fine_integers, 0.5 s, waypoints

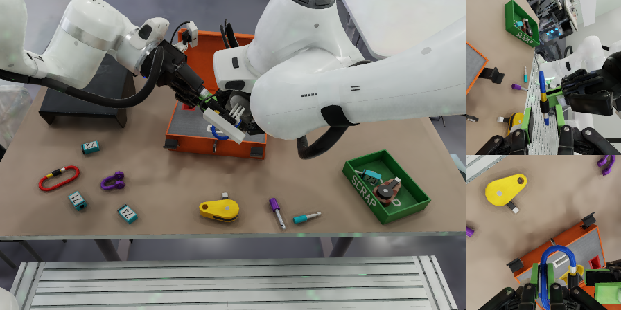R 401 -12 190, 22 26 -94, 50 80 34, 8. L 453 38 212, -48 -80 -36, -44 -13 89, 28. Camera -135 12 713, 66 -3 -75, -2 -100 2
40055,-1196,18965,8231,28410,4758,756,45305,3779,21153,17644,-8002,-1514,2770

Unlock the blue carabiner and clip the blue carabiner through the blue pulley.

40068,-1216,18974,8250,28401,4748,0,45562,4593,21406,17716,-8023,-1540,2817
